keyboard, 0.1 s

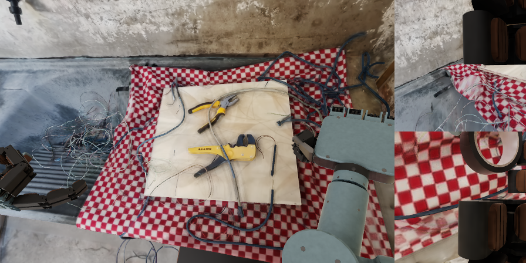R 207 456 159, 8 99 -11, -78 0 -63, 44, tips -72 -72 109, -84 -132 118, -56 -133 113, -14 -82 61, 5 -92 53. L -421 399 138, 12 35 93, 99 2 -14, 147, tips -81 47 121, -118 210 87, -92 222 82, -12 82 61, 8 92 52. Camera 604, -14 90 42, 99 16 0

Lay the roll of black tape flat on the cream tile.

R> r1 x17
